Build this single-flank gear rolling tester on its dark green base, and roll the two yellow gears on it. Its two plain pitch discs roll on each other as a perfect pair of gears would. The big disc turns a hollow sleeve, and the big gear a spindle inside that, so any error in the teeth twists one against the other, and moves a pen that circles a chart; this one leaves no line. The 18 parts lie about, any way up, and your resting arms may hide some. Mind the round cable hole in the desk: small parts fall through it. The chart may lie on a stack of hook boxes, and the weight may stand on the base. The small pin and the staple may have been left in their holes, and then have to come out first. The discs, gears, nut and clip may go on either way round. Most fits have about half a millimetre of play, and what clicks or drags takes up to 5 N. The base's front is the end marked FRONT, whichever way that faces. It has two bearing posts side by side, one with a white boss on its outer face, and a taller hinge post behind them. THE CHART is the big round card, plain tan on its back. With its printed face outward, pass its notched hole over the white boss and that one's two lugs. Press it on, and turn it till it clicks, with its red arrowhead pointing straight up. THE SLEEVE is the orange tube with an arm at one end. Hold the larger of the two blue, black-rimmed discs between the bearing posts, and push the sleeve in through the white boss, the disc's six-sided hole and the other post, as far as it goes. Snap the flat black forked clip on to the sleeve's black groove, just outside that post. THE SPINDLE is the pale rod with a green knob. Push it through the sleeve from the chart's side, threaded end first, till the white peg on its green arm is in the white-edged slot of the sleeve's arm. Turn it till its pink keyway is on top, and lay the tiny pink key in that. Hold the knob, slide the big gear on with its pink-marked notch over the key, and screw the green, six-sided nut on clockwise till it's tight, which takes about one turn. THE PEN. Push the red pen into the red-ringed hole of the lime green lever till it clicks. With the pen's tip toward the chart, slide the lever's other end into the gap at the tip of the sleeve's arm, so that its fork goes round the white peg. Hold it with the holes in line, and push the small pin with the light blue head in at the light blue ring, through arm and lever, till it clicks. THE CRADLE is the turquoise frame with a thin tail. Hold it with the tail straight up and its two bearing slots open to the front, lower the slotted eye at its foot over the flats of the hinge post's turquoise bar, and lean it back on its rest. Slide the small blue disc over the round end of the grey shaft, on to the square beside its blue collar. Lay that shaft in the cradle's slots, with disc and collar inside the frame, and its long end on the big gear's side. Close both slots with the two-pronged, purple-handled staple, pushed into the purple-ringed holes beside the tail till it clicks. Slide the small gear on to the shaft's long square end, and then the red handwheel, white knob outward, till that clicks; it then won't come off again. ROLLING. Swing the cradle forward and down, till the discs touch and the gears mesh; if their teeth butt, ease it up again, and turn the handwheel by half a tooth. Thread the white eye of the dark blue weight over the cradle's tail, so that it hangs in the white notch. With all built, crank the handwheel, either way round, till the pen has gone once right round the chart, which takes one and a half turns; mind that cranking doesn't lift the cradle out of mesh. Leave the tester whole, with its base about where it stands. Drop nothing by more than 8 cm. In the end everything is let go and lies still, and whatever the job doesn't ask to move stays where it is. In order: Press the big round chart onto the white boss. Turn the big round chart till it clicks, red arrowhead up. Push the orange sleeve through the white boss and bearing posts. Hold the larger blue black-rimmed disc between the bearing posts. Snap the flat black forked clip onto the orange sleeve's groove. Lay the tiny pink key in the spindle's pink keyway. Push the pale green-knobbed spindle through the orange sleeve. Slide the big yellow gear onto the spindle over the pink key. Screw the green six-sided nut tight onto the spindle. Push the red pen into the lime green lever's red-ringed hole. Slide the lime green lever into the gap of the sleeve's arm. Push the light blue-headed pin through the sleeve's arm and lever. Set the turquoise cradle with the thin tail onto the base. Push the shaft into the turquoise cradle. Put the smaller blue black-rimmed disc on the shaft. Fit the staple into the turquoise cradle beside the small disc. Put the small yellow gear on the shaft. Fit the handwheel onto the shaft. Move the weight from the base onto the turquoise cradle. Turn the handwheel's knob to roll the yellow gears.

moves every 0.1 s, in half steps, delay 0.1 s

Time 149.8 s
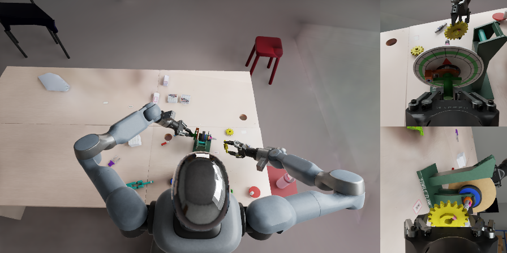C559 R551794386418538543474409532077e641703296 L506790403570571495480512403018e396716340

R484492519491514513490 L504498500
R483492514493510511490 L504498500
R486488523491514515490 L504498500
R482490518489514513490 L504498500
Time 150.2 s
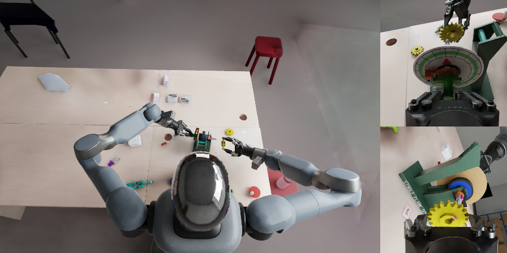C559 R547792392420532551492411544077e640704299 L506790403570571495480512403018e396716340

R491492513495508508490 L504498500
R489490509497506508490 L504498500
R493492513495508508490 L504498500
R491492515495508508490 L504498500
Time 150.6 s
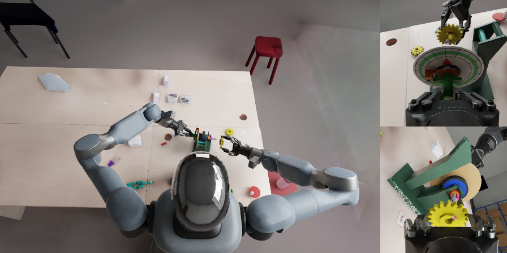C559 R545791394421530554501413549077e640705300 L506790403570571495480512403018e396716340

R491490515495508508490 L504498500
R491492513495508508490 L504498500
R491492511495508508490 L504498500
R495494508 L504498500
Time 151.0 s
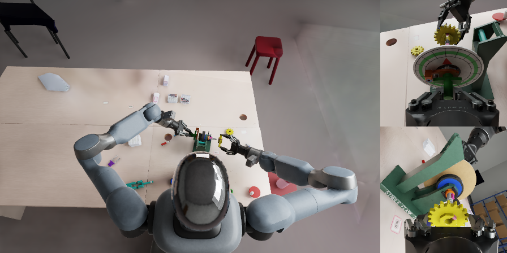C559 R543790396423528557509416553077e639706301 L506790403570571495480512403018e396716340

R498494504 L504498500
R499494506 L504498500
R501494506 L504498500
R501494506 L504498500
R501496506 L504498500
R502496504 L504498500
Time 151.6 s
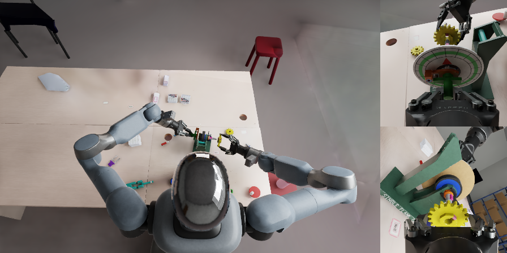C559 R542790396423527558511416554077e639706301 L506790403570571495480512403018e396716340

L504498500
L504498500
L504498500
L504498500
L504498500
L504498500
R492498499500498500490 L504498500
R482496498 L504498500
R474494502 L504498500
R472496503 L504498500
R482498502 L504498500
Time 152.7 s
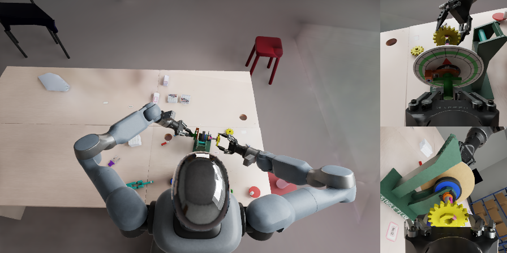C559 R539789397423527558511416553077e639707303 L506790403570571495480512403018e396716340

R486498501 L504498500
R480498502 L504498500
R476498502 L504498500
R476496500 L504498500
